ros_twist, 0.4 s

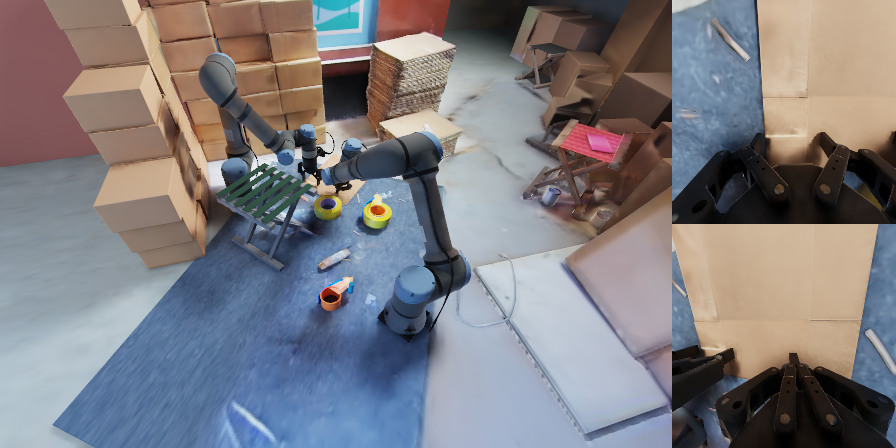R 368 163 20, -4 26 -97, 17 -95 -26, 0. L 338 326 11, 0 0 -100, 19 -98 0, 88. Camera -573 -646 1034, 53 46 -71, 66 -75 0

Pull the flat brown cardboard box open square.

right_twist: {linear: {x: 0.000, y: 0.000, z: 0.000}, angular: {x: 0.00, y: 0.00, z: 0.00}}
right_gripper: {position: 0.000}
left_twist: {linear: {x: 0.001, y: 0.000, z: -0.009}, angular: {x: 0.00, y: 0.00, z: 0.00}}
left_gripper: {position: 0.088}
